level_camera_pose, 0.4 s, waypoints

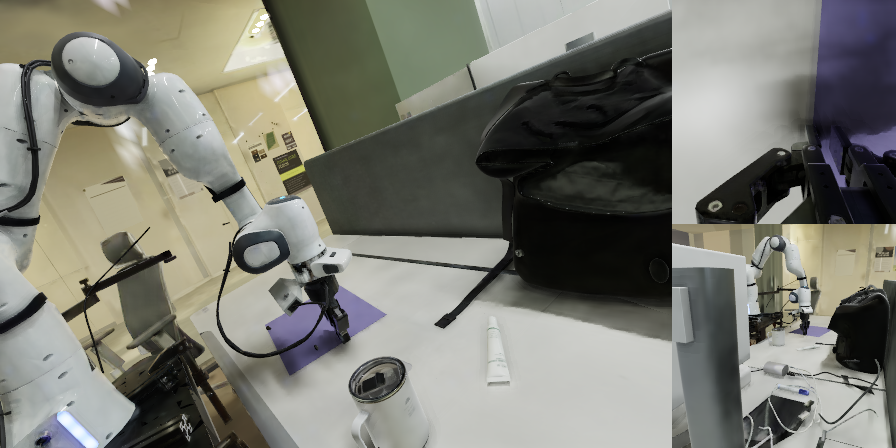R -148 400 707, -2 100 6, -39 -6 92, 16. Camera 415, -9 21 97, 92 38 0
R463600427498600506461494592016

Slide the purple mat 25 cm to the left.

R455601432495600504462494592016
